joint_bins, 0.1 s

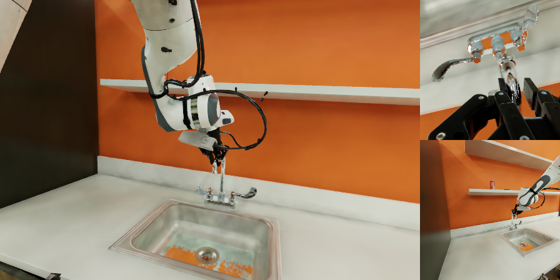R joints -54 23 40 -118 -34 162 25, 681 -160 210, 46 -9 -88, 29 96 5, 27. Camera -83 -353 424, 95 27 -16, 29 -96 6

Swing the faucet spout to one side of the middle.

143 126 115 129 119 129 161 82
